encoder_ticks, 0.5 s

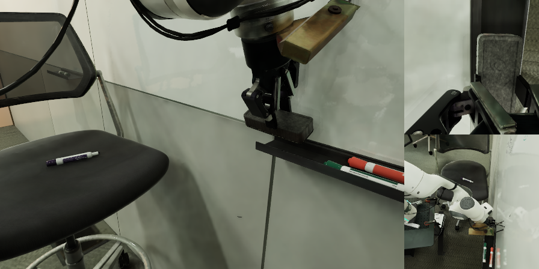R joints -30 16 12 -123 0 163 -98, 634 -210 179, 39 -8 -92, -90 18 -40, 45. Camera 155 -373 336, 76 54 -37, 58 -82 -1
1702,2232,2182,647,2045,3907,931,45

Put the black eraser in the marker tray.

1712,2286,2170,659,2028,3951,946,5
